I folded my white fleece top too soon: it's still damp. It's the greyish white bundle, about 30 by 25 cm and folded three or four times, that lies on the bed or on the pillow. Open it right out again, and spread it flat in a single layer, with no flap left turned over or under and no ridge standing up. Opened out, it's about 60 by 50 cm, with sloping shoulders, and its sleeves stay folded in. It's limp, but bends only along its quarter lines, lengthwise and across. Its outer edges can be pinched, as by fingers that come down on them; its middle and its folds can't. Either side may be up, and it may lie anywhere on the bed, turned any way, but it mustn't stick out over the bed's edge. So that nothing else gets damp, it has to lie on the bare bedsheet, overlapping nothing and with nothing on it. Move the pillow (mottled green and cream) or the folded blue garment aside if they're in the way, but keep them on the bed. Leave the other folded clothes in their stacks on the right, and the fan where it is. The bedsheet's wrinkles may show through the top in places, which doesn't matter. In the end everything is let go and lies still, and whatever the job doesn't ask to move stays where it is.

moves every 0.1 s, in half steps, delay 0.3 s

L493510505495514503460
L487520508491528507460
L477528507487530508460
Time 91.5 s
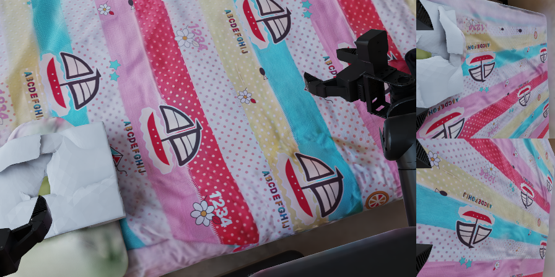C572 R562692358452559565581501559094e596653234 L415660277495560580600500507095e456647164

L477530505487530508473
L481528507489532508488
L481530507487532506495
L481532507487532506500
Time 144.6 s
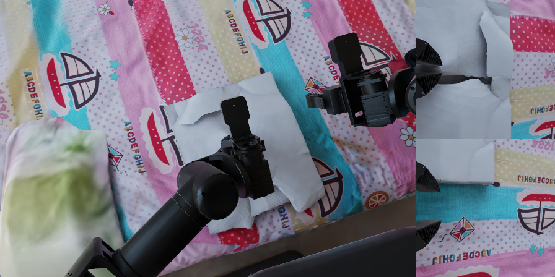C572 R566703342485589542594500533039e635618268 L514710316492586550597495524010e458648228

L500498502
L500498502
hold
hold
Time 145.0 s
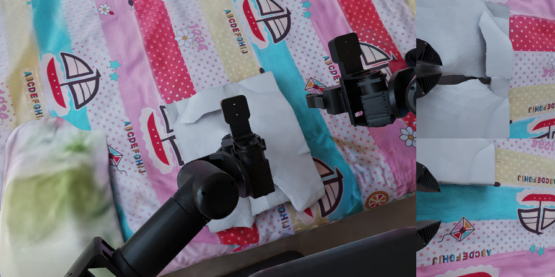C572 R566703342485589542594500533039e635618268 L514709317492586550597495524010e458648228

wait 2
R477498505501484496492 L505516497502498500491
R456496512499470494492 L509532493504498501491
R449492519497466493494 L514544484
R451492521497466493500 L515544482502500500491
R449492521499466494500 L514536486
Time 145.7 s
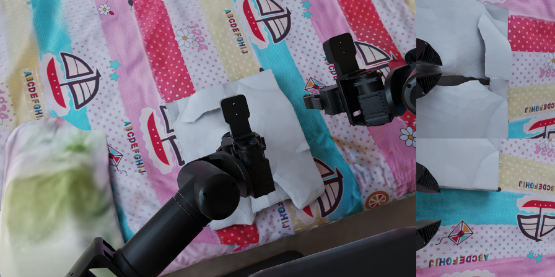C572 R563703342483590540591499541036e633619270 L515710318492585552597494525010e458649228

R451492517499466492500 L514532484500500500491
R451494517499466492500 L512526488
R449494519499466494500 L510526487500500500491e502500502
R449494515497464493500 L510524487e499498504
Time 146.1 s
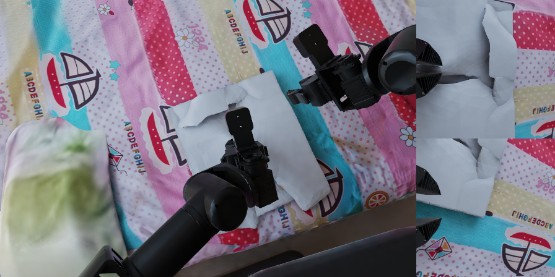C572 R552702345478592533577496563032e624620279 L517717316491584554596494526010e461650226

R451494515497464492500 L510524487502502502491
R452496511499466492500 L505518491
R452500507499466492500 L506512489
R451504501497466492500 L503508490
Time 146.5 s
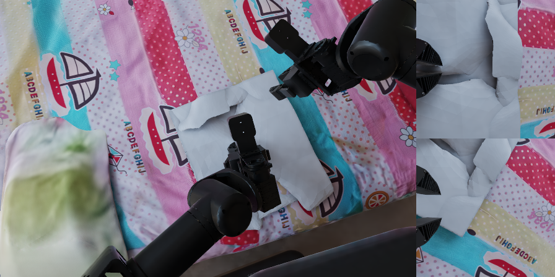C572 R541701348474593524558495582032e615618289 L518721315491583555596493526010e462650226

R450504497497464492500 L503508490
R451508491499464492500 L503508490e493496509
R451512489499466492500 L503508490e492494511
R450514483497466492500 L501506494
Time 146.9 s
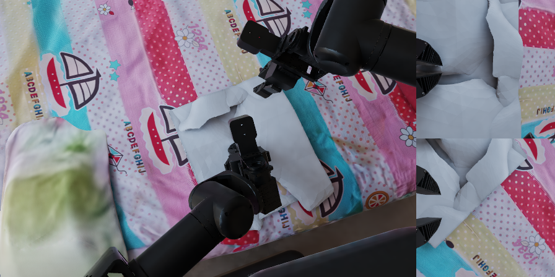C572 R530701348474595515534494594032e605614296 L518722315490582556596494526010e462650226

R452512483499464492500 L499506496
R452514485499464494500 L499504496
R452514483499466494500 L499504496
R456516484499466492500 L498504498
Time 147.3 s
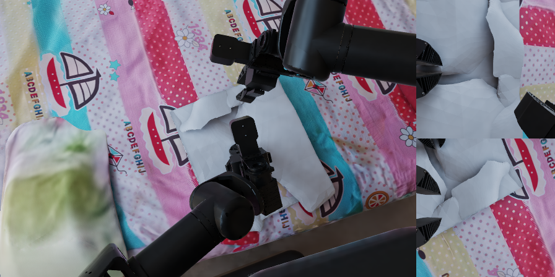C572 R519703344475597507508495600032e595610302 L519722314491582556596493526010e461650227

R458518484497464492500 L500502498
R478512495499480494500
R492520501501488496500e480514495 Le492494513
R492530497501486496500e481520491 Le490492513
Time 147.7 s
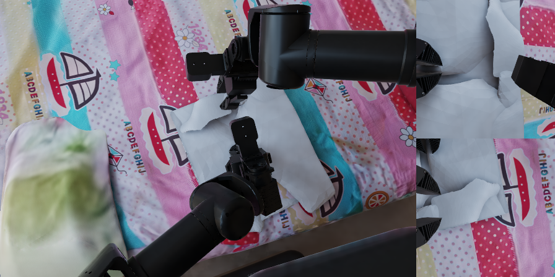C572 R508706340479598498482498598032e585608304 L519722314491583556596493526010e461649227

R488536484498486498500
R497522493498494498500
R504518499498496498500
R501520496500494498500
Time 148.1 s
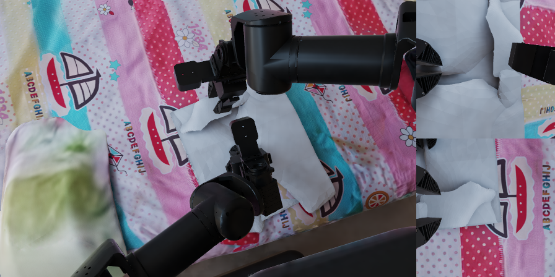C572 R504709339482598496470498595032e579610304 L519723314491583555596494526009e460649228

R503522494
R503520494498496498500
R503518496500494498500
R503516496
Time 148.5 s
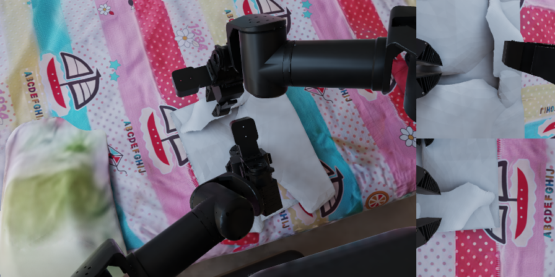C572 R503713338483598495466499594032e577611304 L519723314491583555596494526009e460649228

R503518496498496500500 Le492494511
R502516498 Le492494511
R504510499
R503506496
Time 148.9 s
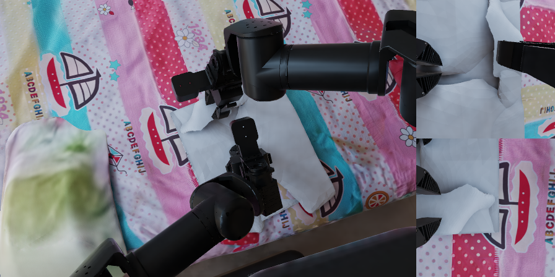C572 R503715337484598494463499593032e576612303 L519723314491583555596494526009e460649229

R503504496
R502504498
R502504498
R504506499
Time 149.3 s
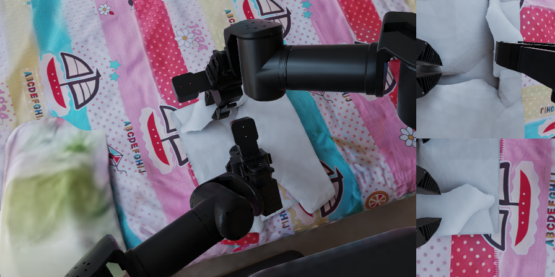C572 R503716337484598493462500593032e575613303 L519723314491583555596494526009e459648230

R502504498
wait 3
R500506500
R500512498
R503514496
R502514498
